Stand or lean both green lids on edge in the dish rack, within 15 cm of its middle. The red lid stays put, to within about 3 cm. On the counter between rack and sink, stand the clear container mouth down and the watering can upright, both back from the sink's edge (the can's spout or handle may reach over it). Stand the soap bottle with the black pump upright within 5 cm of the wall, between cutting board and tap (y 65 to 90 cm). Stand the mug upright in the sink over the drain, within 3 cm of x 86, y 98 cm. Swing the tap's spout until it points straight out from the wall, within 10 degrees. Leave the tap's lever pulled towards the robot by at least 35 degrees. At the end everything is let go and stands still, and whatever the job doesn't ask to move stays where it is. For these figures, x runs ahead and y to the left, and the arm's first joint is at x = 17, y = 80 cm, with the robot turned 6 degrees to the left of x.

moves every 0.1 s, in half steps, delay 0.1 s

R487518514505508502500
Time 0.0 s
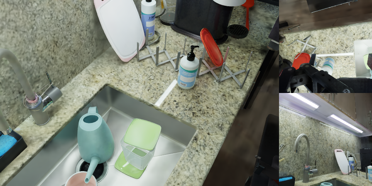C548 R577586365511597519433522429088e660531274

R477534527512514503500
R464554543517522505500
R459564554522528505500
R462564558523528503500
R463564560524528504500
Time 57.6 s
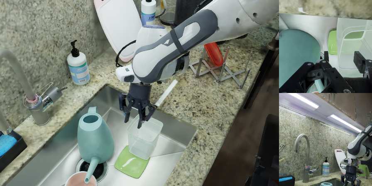C548 R495692382482591463588499452048e588559359

R501510507507500499460
R501508507507500499460
R501508507507500499460
R501508507507500499465
R502508505507500499476
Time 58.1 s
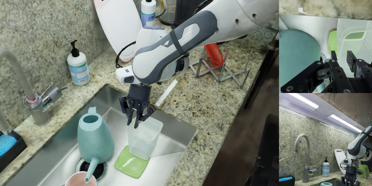C548 R495692382481591464588499452019e587559359

R503506503505500498486
R505504502
R505504502
R507504503
R507504503
R505474502
R505444502
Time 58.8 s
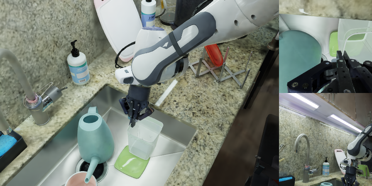C548 R494693382481592465588500452004e587558358

R510404491513502490497
R516370474521502483497
R526364455530504472497
R537370444538506464497
R549388447544506460497
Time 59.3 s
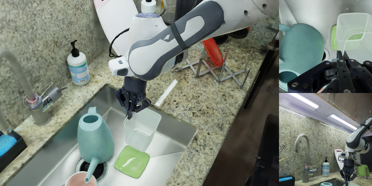C548 R492678381486596475588500452003e587549350

R557404455545508461497
R565416467547508462497
R570424480546508464497
R572432490546508465497
R573438497547510466497
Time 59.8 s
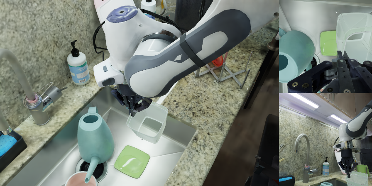C548 R497662373507600503587495451003e586536332

R575446504549510467497
R575452509549508467497
R576462516550508470497
R576470520550506471497
R578480525551506472497
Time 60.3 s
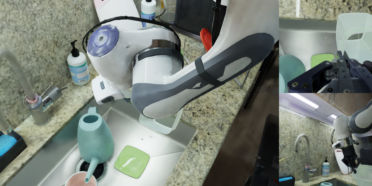C548 R507655373527591531585492448003e586532322

R581486529551506472497
R583492534553506473497
R582500538553504473497
R581510544552504475497
R579518550554504476497
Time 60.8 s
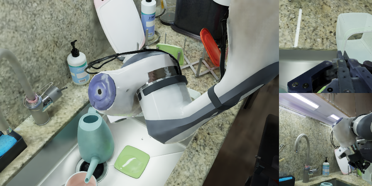C548 R520654378542571556584494446003e583533319

R581524555554502476497
R576528555552502477497
R556520542540502483497
R546522535534502487497
R537520531530500491497
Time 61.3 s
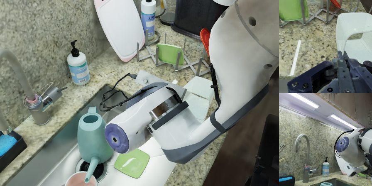C548 R533661386550547573583496445003e576538319

R533518530527500492497
R525512522522500494497
R518512514517502496497
R509512510513502499497
R503510508511502500497
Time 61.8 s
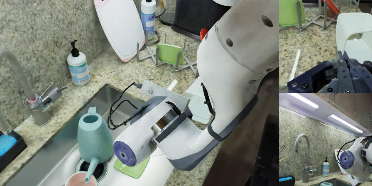C548 R538666389552537577583497445003e571543321

R500510509511500500497
R498510510509500500497
R498510510508502501497
R498512510508502501497
R498508510508502501497
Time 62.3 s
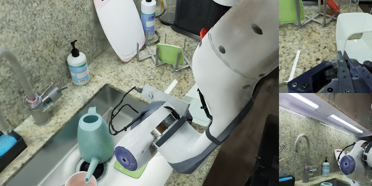C548 R538669389552536577583497445003e569545321

R498508510508502501497
R499506508507502503497
R500506509507502503497
R500506509507500503497
R500504509507500503497
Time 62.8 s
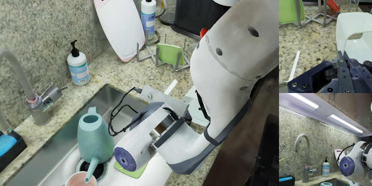C548 R538669389552535577583497445003e568546321

R499504506505500502497
R500504504
R501504503
R501504503
R502504501
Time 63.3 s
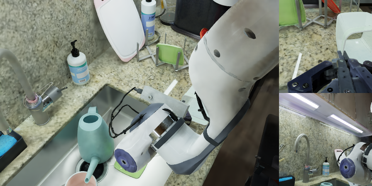C548 R538669390552534578583500445003e567547321

R500504500
R500504500
R500504500500502500527
R501504498500502500527
R501504498498500499525
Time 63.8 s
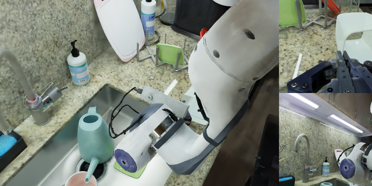C548 R538670390552533579583500445010e567547321

R500498500498500499515
R485482480498500499505
R470470459
R464458443495500502500
R468446434490502502500
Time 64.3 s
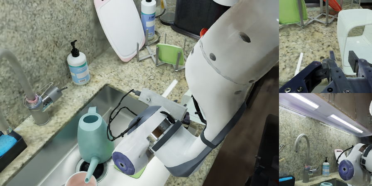C548 R535671389551534579584501445030e567548321

R490428448478502510500
R510414467468502514500
R532410488456502520500
R548412499450500524500
R557422503449498528540
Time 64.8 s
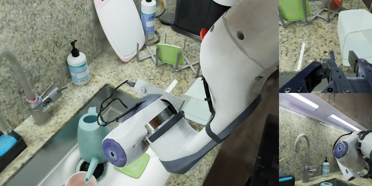C548 R530661384548548573583502444030e575539319

R562432503449498528540
R562448499449496528540
R560460498450496529540
R560472502450494529535
R559482506450494529526
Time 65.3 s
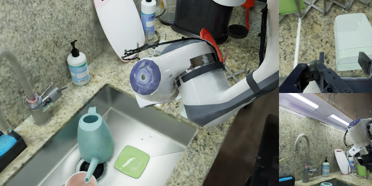C548 R537653389537575554582501443067e596526317

R557490510452494529516
R555494513452494529506
R554498517454494530500
R552502521453492532500
R551504524455492533500
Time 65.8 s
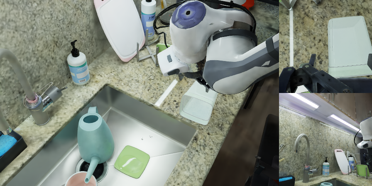C548 R547653395522593529582498443088e607522317

R551504529455492533500
R548504530457492534500
R544502534457492534500
R536502538460492533500
R529504534464492528500
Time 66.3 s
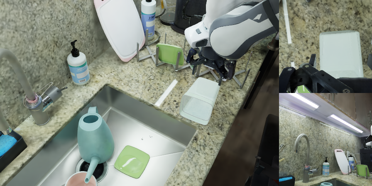C548 R558655402503600501582498443088e611523321

R519504530468492523500
R511506524472492520500
R504504517477492518500
R501504513480492515500
R500502511482492516500
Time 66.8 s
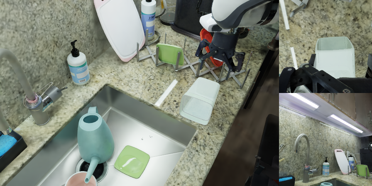C548 R564656408492598483583498444088e610525328

R495498507487494514500
R494500504488494512500
R493504501490494513500
R492506499490494513500
R492502499491494511500
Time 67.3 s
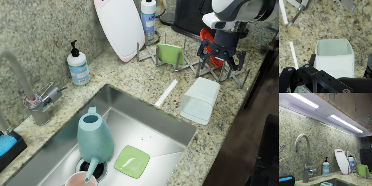C548 R565658409488597477584497445088e609527333

R493498497494494508500
R491492496496496509500
R489490495496496509500
R489488495496496509500
R490488493497496507500
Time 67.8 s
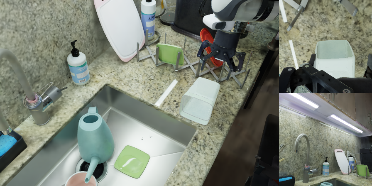C548 R565660410487596475584497445088e609528334

R493490497498496505500
R497494497
R499496497
hold
hold
